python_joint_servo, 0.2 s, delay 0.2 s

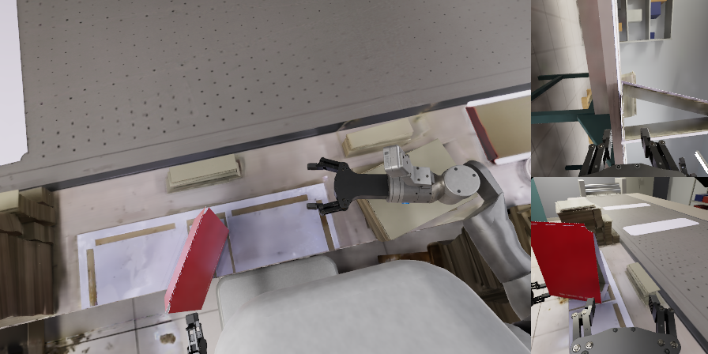R joints -22 39 0 -118 28 4 57, 296 -78 201, 27 95 -14, 96 -27 0, 71. L joints 63 7 10 -85 -101 -10 -71, 107 224 5, 100 4 0, 0 0 100, 38. Camera 128 52 840, 31 -7 -95, -22 -98 0
right.servo_j([-0.387, 0.677, -0.005, -2.051, 0.486, 0.071, 1.002])
right.gripper.move(0.071)
left.servo_j([1.100, 0.131, 0.168, -1.477, -1.767, -0.168, -1.231])
left.gripper.move(0.038)

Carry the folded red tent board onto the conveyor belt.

right.gripper.move(0.072)
left.servo_j([1.055, 0.134, 0.164, -1.516, -1.772, -0.172, -1.146])
left.gripper.move(0.032)
